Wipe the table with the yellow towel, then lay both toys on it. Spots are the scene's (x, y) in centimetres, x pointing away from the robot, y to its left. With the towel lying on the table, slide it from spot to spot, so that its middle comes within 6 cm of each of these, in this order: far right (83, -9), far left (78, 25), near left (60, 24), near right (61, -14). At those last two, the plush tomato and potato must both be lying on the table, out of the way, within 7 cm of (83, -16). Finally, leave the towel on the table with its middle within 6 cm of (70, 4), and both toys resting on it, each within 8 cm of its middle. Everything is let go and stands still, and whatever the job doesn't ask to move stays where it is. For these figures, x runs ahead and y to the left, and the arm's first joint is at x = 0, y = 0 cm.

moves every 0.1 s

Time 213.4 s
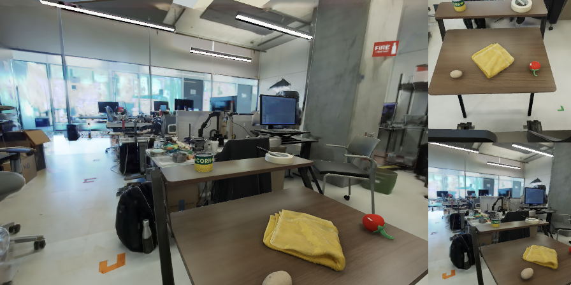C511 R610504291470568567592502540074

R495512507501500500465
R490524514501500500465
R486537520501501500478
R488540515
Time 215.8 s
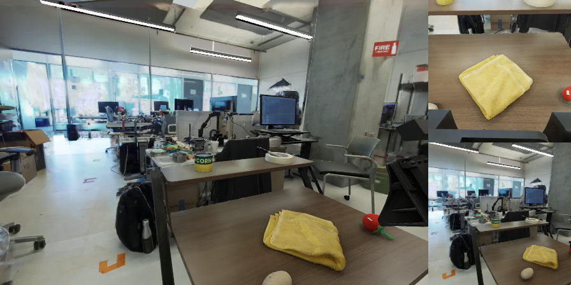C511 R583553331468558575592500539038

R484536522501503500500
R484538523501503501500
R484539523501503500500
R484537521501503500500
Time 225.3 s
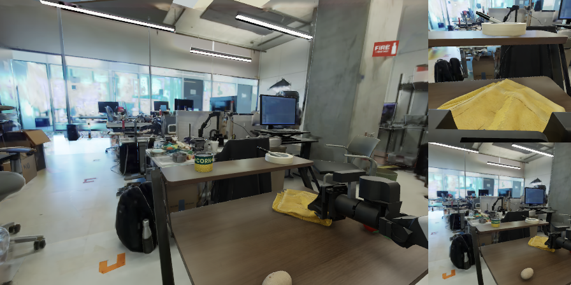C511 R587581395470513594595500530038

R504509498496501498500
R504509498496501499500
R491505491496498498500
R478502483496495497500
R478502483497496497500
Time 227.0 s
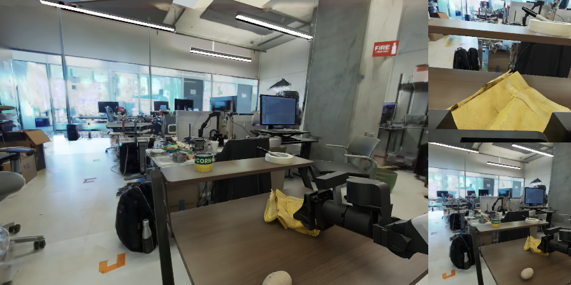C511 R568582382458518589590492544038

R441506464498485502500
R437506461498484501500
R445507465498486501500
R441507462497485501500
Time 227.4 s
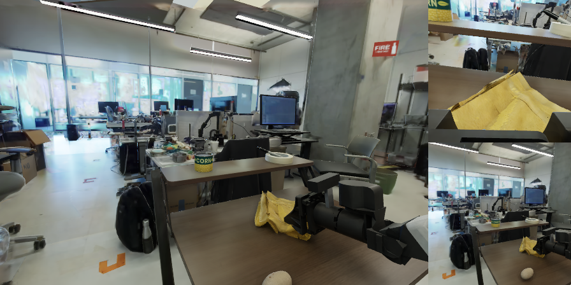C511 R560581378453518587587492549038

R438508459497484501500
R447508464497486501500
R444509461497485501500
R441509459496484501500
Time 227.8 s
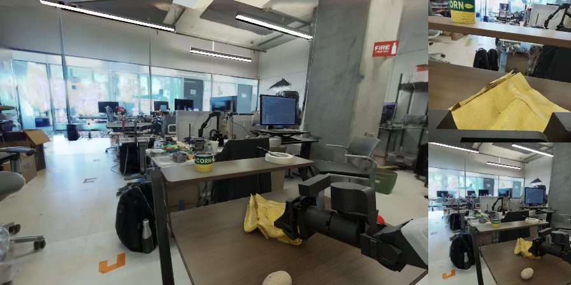C511 R550582372447518582583491556038

R450509464496486501500
R445509461496485500500
R440510458496484500500
R449510463497487500500
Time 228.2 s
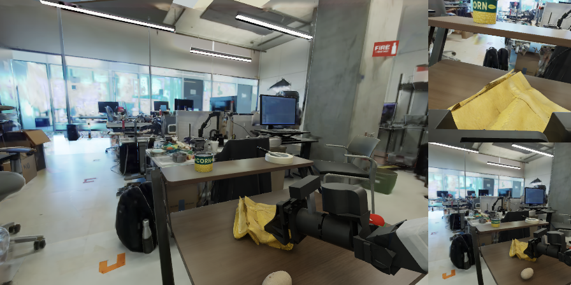C511 R540582366441521578578492562038

R445511461497486501500
R444511460498486501500
R455511467498488502500
R453509465498488502500
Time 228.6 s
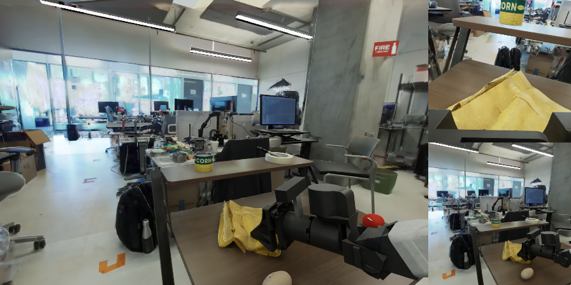C511 R531582361435522573573492568038

R450506462499487502500
R456506467499488502500
R464507471499490502500
R472506476500492502500
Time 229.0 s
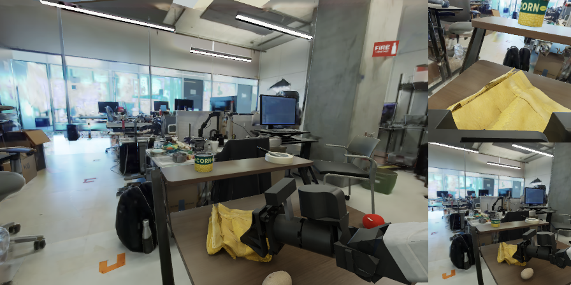C511 R523582356431524568568492572038

R479506481500494503500
R481506483500494503500
R478487487502495505500
R476466491505495507500
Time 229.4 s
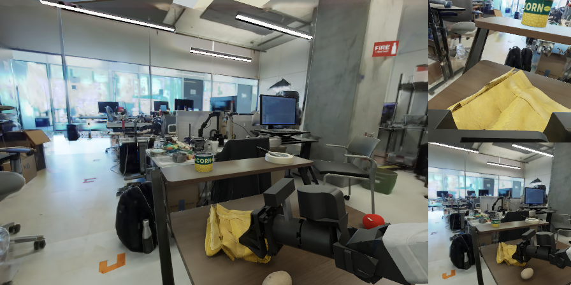C511 R522582355430524567567492573038

R476452495506496508500
R477439499508496509500
R480440502508497509500
R482440504508498509500
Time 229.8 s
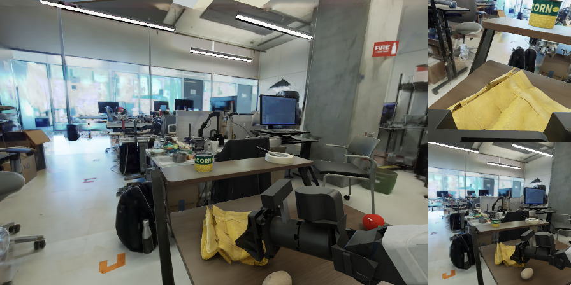C511 R520582353428524565566492575038

R484441505508498509500
R484441505508499509500
R484440505508499509500
R484440505508499509500
R485442505508499509500
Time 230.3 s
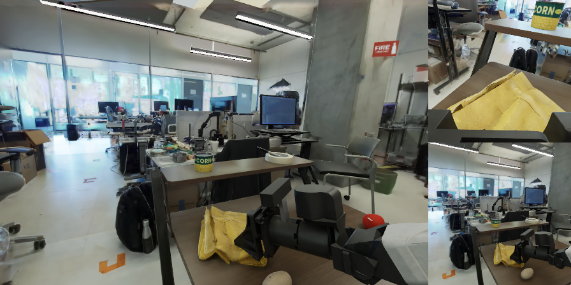C511 R518580353427523564565492576038

R488446507507500509500
R493456508506500507500
R498472508505501506500
R502488507503502504500
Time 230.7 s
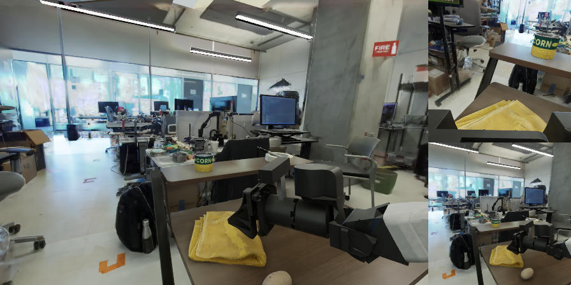C511 R515567353425516564564492577038

R504500505
R504505504
R503506503
R502506501
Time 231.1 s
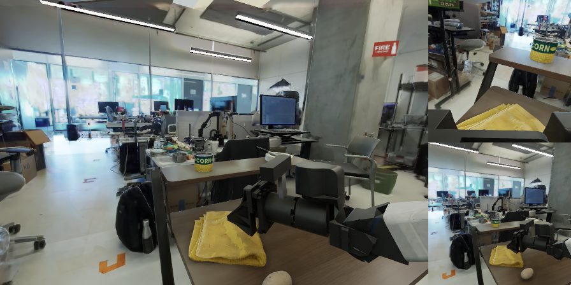C511 R514565354425513565564493576038

R502507501
R502507501
R502508500
R502508500
R502508500
R502508500
R502508500
R501508500
R502508500
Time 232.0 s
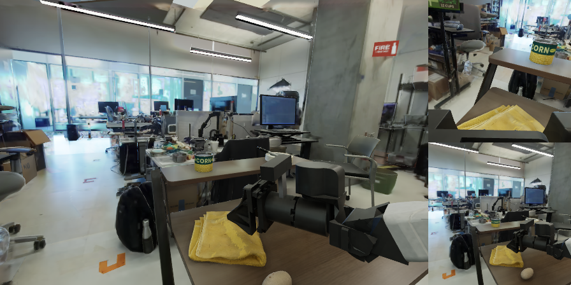C511 R514565354425512565564493576038

R502508500
R502508500
R501508499
R501506500
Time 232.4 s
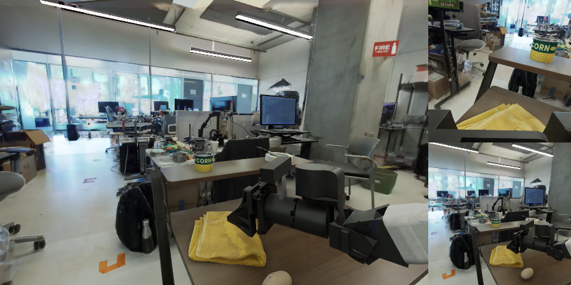C511 R514566354425513565564493576038

R501503500
hold
R500497501
R500497500
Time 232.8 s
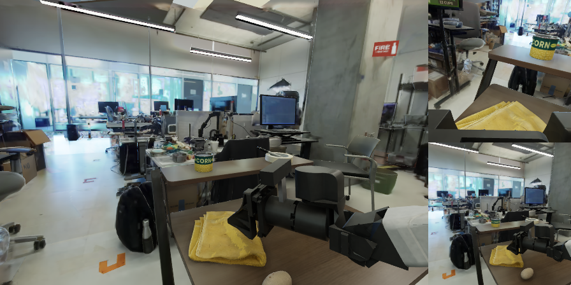C511 R514567354425514565565493576038

R513491503498502499534
R527485505496504498534
R539478507494506497522
R534461512497507500500
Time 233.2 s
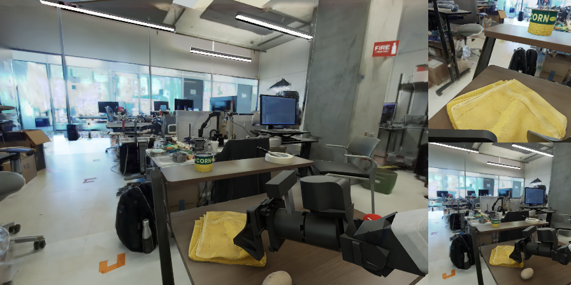C511 R521576351428524565565495575074

R534444518500508503500
R535443516499509503500
R535453510497509501500
R539464507495509500500
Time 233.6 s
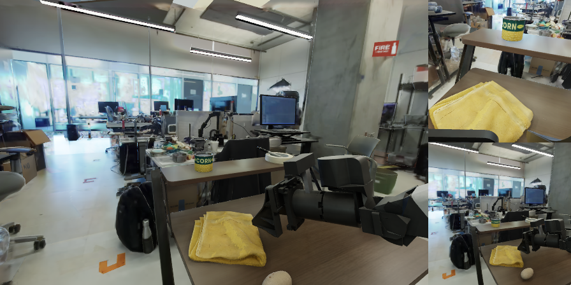C511 R532568356434527570572497569073

R543474506493510499500
R548482503491510497500
R536484502493507498500
R537483501493507497500
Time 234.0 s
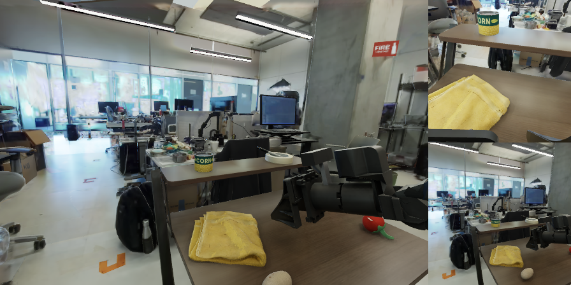C511 R545566358441532574578499562073

R538482500492507497500
R544483498490508496500
R534481498493507498500
R538481500493508498500
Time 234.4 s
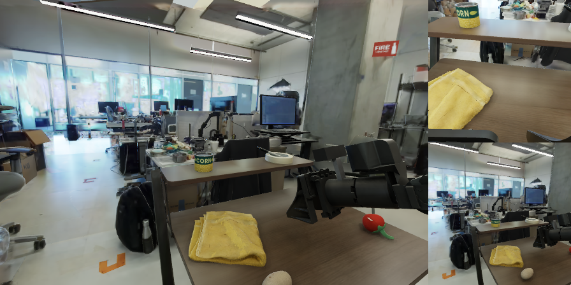C511 R557565360449539577583501555073

R541483498492508497500
R546486496489508496500
R536485496491506497500
R539485497492507497500
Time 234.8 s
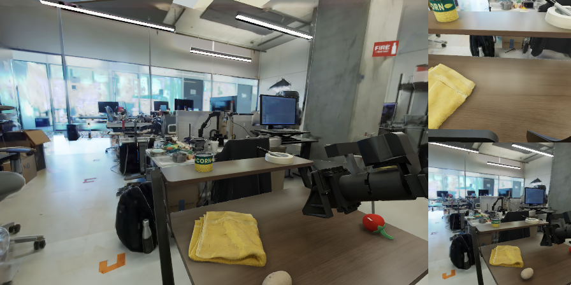C511 R567565362455545577587502549073

R541486495491508497500
R546487493489508496500
R535486493491506497500
R539485494491507497500
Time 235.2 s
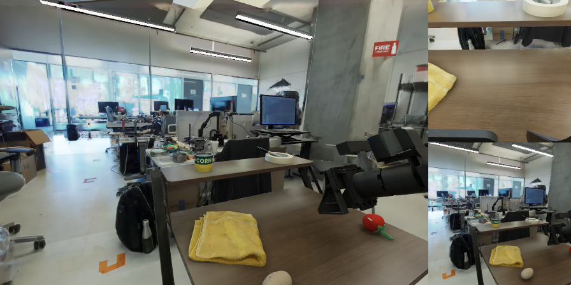C511 R580566363463552577591502542073

R541486493491508497500
R545485493490508497500
R535483493492506497500
R538483494491508497500
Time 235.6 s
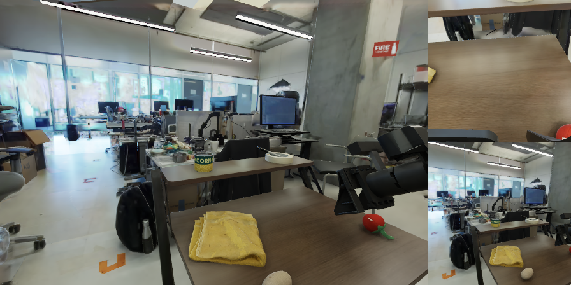C511 R592567364471560575594503534073

R539482495491509497500
R541479496490509497500
R545476499492509497500
R546477500494508497500
